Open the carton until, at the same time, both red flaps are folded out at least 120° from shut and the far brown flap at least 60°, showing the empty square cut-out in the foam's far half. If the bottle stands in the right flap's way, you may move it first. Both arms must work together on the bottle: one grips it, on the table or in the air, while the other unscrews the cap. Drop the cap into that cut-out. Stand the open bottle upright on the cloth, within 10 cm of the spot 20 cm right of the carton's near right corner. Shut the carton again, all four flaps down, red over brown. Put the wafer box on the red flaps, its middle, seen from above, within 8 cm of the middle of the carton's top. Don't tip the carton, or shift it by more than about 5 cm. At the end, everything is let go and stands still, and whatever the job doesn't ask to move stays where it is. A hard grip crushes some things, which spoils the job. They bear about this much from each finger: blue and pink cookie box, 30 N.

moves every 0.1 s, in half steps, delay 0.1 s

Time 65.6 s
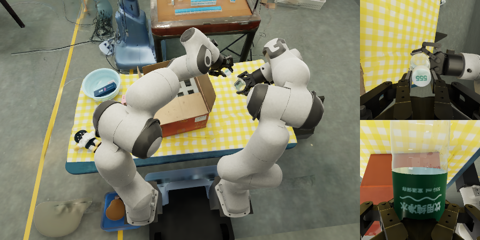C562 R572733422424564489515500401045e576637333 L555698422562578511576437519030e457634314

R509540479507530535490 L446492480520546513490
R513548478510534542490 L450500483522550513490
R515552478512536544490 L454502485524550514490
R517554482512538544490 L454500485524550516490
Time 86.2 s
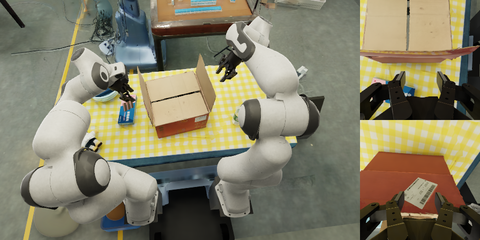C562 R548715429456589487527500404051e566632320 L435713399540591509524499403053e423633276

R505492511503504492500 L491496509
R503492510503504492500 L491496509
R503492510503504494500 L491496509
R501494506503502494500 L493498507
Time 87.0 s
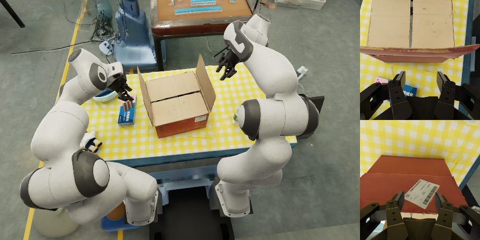C562 R548714431460591489526500404051e566632320 L433713400541591512526501403053e423634275

R503500496 L504500501
L504500501
R499500496
R499500496
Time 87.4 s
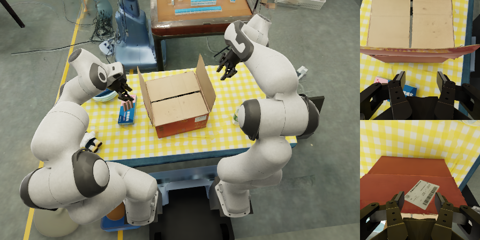C562 R548714431460591489526500403051e566632320 L433713400541591511526501403053e423634275

R499500496
hold
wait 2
R487528492 L514526504
R473554488 L527552508
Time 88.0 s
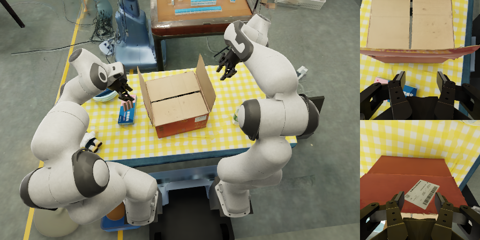C562 R548714431460591489526500403051e566632320 L434713400541591512526501403053e423634275

R471556488 L529554506
R448550483 L547552513
R428538480 L560542521
R435522485 L549528523
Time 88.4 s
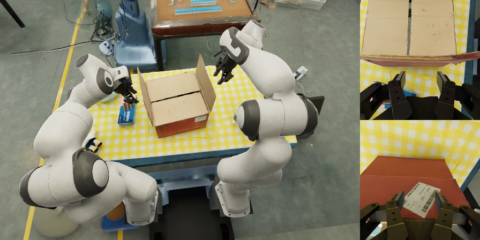C562 R543722429461591488527499404051e565632320 L440719400542590513526502403053e422633276

R422508481 L559520528495500503500
R414498478499506506500 L566516532493498505500
R415492476501506506500 L568514534493498505500
R409500471501506506500 L578524537493498505500
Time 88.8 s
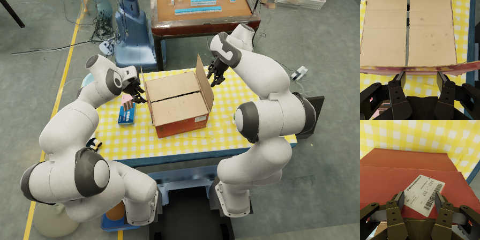C562 R534723427462591488528499404051e564632320 L449720402543589513525502403053e423633278

R405508470501506504500 L581530540493498505500
R413514470499506504500 L573536541493498505500
R415528472499506504500 L571548540493498507500
R417538472499506506500 L571556542493496507500
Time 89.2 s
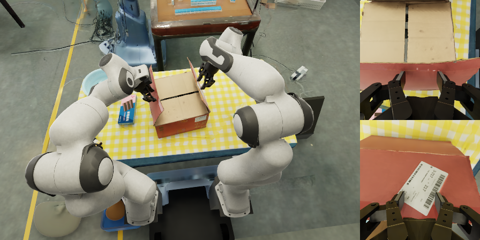C562 R519725423462592488528499404051e562631318 L463722405543589513524502403053e426632283

R425542475499506506500 L563558541495496505500
R430554478499506506500 L561570539495498505500
R434566481499506504500 L557580536495498505500
R441568486497506504500 L550582533495498505500
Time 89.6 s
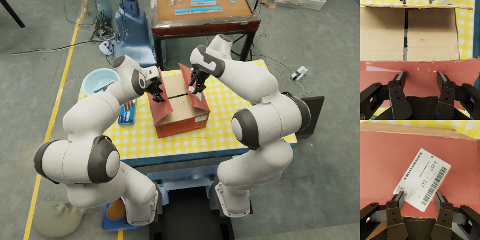C562 R511731420461592489528500404051e560631318 L472727408543589513525502403053e429631289

R449568491497504506500 L540586528495500505500
R458564496497504506500 L531582525495502505500
R467556501497504506500 L521574523497502506500
R475540503497504506500 L511556520497502506500
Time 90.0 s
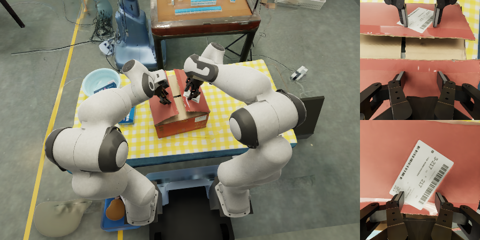C562 R505740418462592489528500404051e559632320 L478737410543590512527501404053e434630297

R477534503497504506500 L510550518497502506500
R479528503499504506500 L508544515
R479528503499504506500 L508542515
R481524503499502506500 L506538515
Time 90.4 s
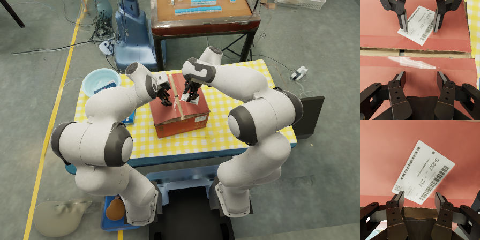C562 R503744418462592489527500404051e558633322 L480741411542590512527500404053e436630300

R484518502499502506500 L506538515
R485512504499502506500 L506540515
R485510504499502506500 L508542515
R487508504499502506500 L508544513
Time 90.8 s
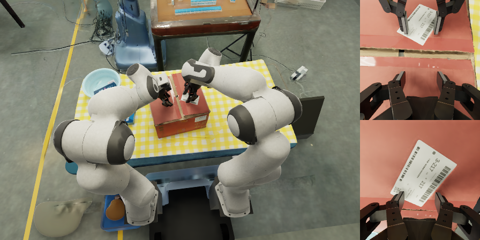C562 R503746417462592489527500404051e558633323 L480744411542590512527500404053e438630302

R487508504499502506500 L506540513
R490508503 L504534513
R493508503 L502528512
R498506502 L502524512
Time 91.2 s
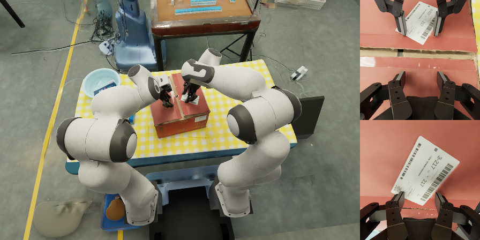C562 R501746418460591489526500403051e558633324 L481746411542590512527500404053e439631304

R498504502 L502524512
R498504502 L502522512
R498504502 L502516512
R498506502 L503512510
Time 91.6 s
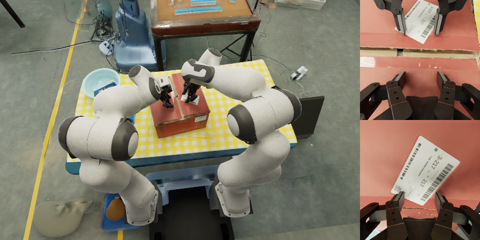C562 R501746418460591489526500403051e558633324 L481747412541590512526500403053e440631305

R498506502 L501510508
R498506502 L501508508
R498504502 L501508508
R498504502 L501508508
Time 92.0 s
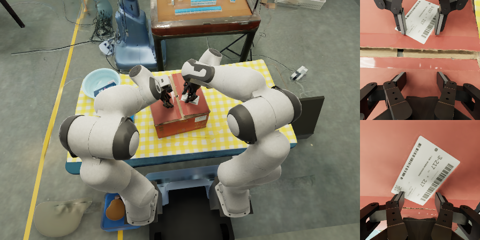C562 R501746418459591489526500403051e558633324 L481748412541590511526500403053e440631305

R498504502 L501508508
R498504502 L501508508
R498504502 L501508508
R498504502 L501508508
R498504502 L501508508
R498504502 L501508508
R496462501508476499500 L474470511494486499500
R493420503518452501500 L448432513488470498500
R475412505527428498500 L413412516482456496500
R463412505531414494500 L386400508479450493500
R451430503535406493500 L363414499480448487500
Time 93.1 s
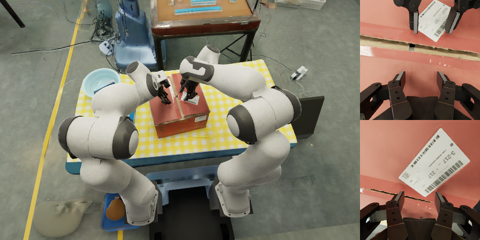C562 R498741419460591488548510413051e557633323 L475743416540591513539496408053e439631305

R441450500536404491500 L348432489478446485500
R437468501536402489500 L339454483476446484500
R434478507536400489500 L339466481476446484500
R434482513534400489500 L342470486476446484500
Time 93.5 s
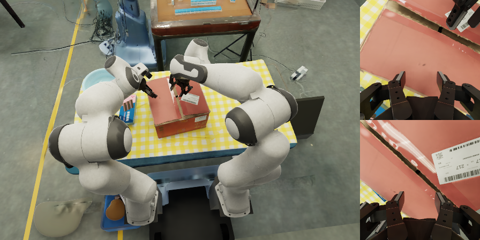C562 R487735418467594489583523449051e555633324 L453736419542589516562485423053e435630302

R432484521536402489500 L348472489476446484500
R428486524536402491500 L349474495474446484500
R423488528538402491500 L350480501474444482500
R415492528536402489500 L350484505472444482500
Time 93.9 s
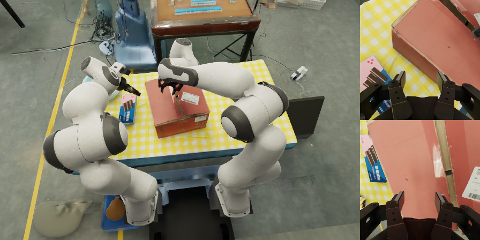C562 R475734419474596491597526501051e552635328 L430734419543588519579473445053e432631302

R411496530536402485500 L349488509472444482500
R401502530535402483500 L347490511472444482500
R394506534535402481500 L347488511472444482500
R390510537533402480500 L349490511472444482500
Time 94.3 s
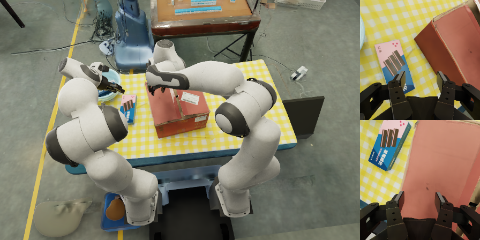C562 R461736420482598497583517553051e547639335 L407733421544587523588462472053e431632309

R387512539533404482500 L351490509472444482500
R387512541533404482500 L365494509471440478493
R387512543535404481500 L378496507470436471493
R387510545537404481500 L398504504469426463482
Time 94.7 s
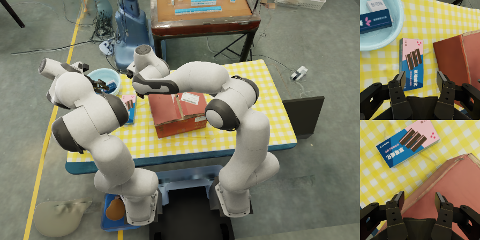C562 R443740421488599505546502589051e539647343 L386734423545586526588453503049e429636321

R385506542537404481500 L413508500468418455488
R420498539526434486500 L428512498467414451478
R457488536518464490500 L436512493467412447488
R491480535513486492500 L440510494467412447477
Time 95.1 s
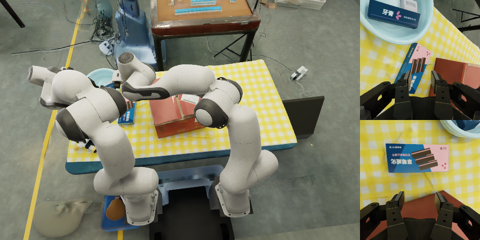C562 R426745422489599512503488599051e530655349 L373738426549580534568440543029e426641331

R511472536511496491500 L443506492469410445488
R516468529511500491500 L443504492469410445478
R517468525509500493500 L443502492469410445489
R514474518507502493500 L461494490480436459490
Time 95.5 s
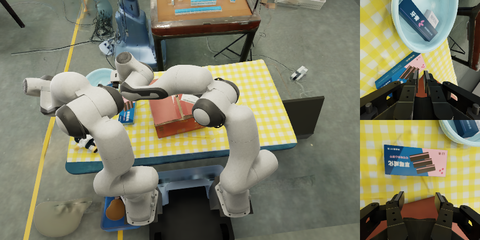C562 R425744426489598515498485599051e529657350 L363744427549573547518438576001e422645336

R513482510505502495500 L477486489488462474500
R510490503 L490478488494482485500
R506496499 L496474487497490492500
R505500495 L498472488499494492499
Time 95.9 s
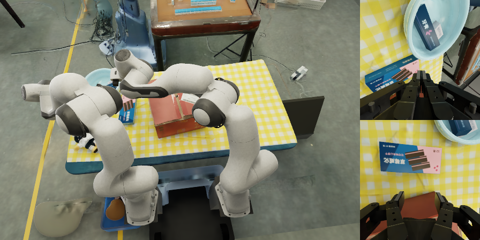C562 R426742428491598517498483599051e529657350 L361745427548571550503441581001e421646338

R503500494 L498472488499494494499
R501500494 L500472488501496494499
R503500494 L503474490
R503500496 L507478493
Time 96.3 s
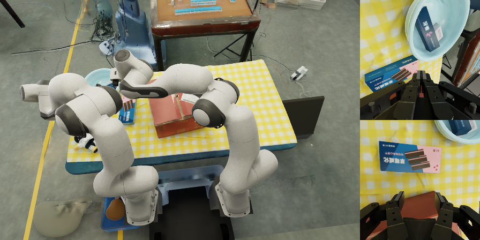C562 R426742427491598517498483598051e529657350 L360744426548571551500442581001e421646337

R505502497 L509484495
R504502499 L507494495
R504502499 L507502495
L505506493
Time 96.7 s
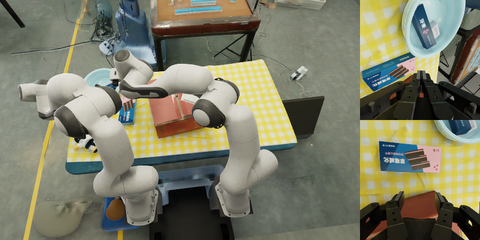C562 R426742427492598517498483598051e529657350 L360741426549570552498441581001e421645336

L505508493
L503506494
L503504496
hold
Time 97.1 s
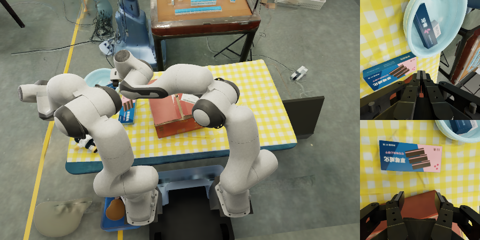C562 R427742427492598517498483598051e529657350 L360742426549570552498441581001e421645336

hold
hold
hold
hold
hold
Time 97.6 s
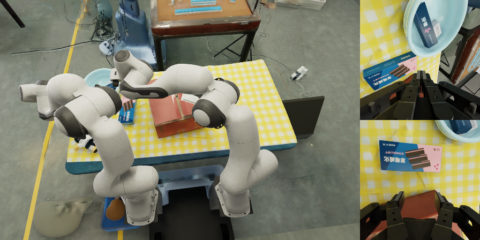C562 R427742427492598517498483598051e529657350 L361742426550570551498441581001e421645336

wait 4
R496532497 L516522502
R494562497 L536544503
R494588497 L554564504
R493580503 L548554503
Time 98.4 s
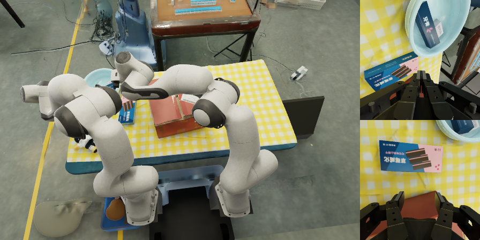C562 R427747426491598517498483598051e529657350 L364747425550571550500442581001e422645336

R489588507500502500500 L551556507
R487590508 L553554510502498498499
R485598508 L557560512
R485580508 L545548512
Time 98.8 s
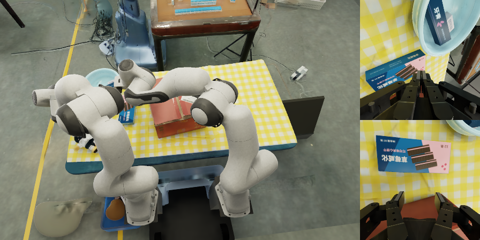C562 R427757426491598516499484599051e528660352 L371755424550571549501443582001e423645337

R483584508502502498500 L547554513
R483586508 L547560513
R483592508 L553570513
R483574508 L539560512
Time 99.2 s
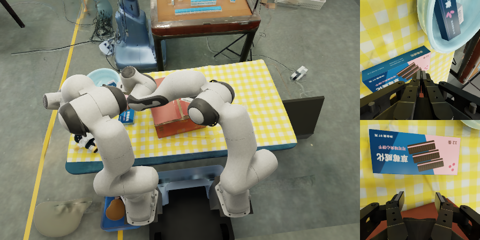C562 R427770425491598516500484599051e525665355 L381763425551570549501442582001e425646338

R483576508 L535568513502498500499
R484578512 L530578514
R484578514 L526586516
R484574514 L516602514
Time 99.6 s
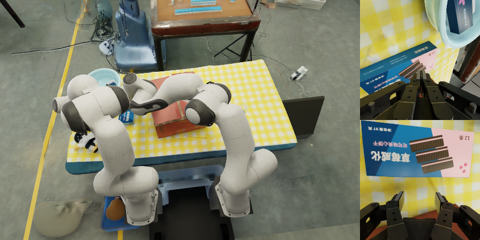C562 R427780425491598516500484599051e523670357 L388770425552569550502441581001e426647340

R482568514 L504614515
R480552515 L492600515
R477538517 L484590514
R477528519 L477576519
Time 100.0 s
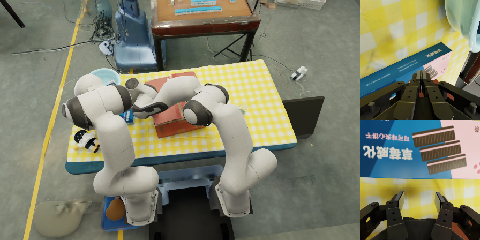C562 R427788424491598515500484599051e521673359 L392783423552570549502442581001e426651346

R477524519 L475558523
R477524519 L476546527
R477522517 L478540525
R479520517 L481538524
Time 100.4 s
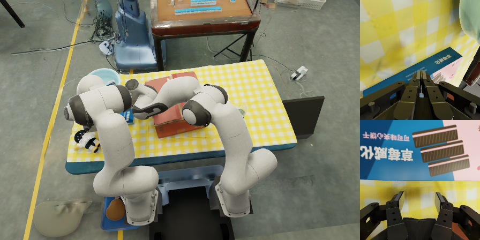C562 R427790424491598516500484599051e521674359 L391787423552570549502442581001e425654349

R475516519 L486534524
R471514518 L493532523
R465514519 L497530524
R463514517 L501528522
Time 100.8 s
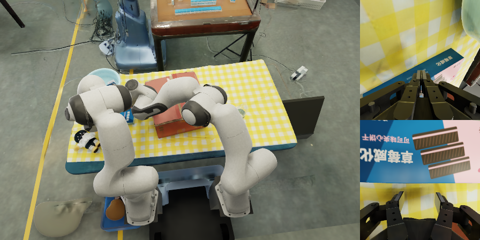C562 R426790424491598516500484599051e520675359 L392788424552570549502442581001e425655349

R463516517 L503526521
R465516517 L506526517
R467516518 L508526515
R466516515 L510524514
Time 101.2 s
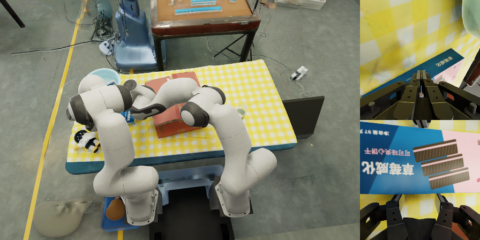C562 R423790425491598516500484599051e519677359 L393789425552570549502442581001e425655349

R466516515 L510524514
R468514514 L509522511
R470502514 L509510511
R470490512 L509496509
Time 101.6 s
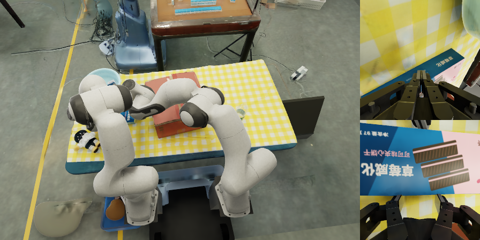C562 R422790425492598516500484599051e518678359 L393789425551570550502441581001e425655349

R472472496 L511478493
R475454478 L513460478
R478430471 L517436468
R483412463 L521416463
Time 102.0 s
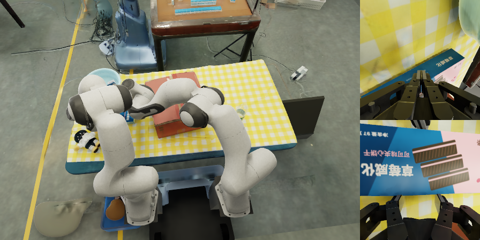C562 R421787424491598517500483599051e519675358 L392786424549571550502441581001e426652346

R486390470 L524394471
R489376478 L529382482499498494499
R492370487 L530376490497498493499
R491370491 L529374494497498493499
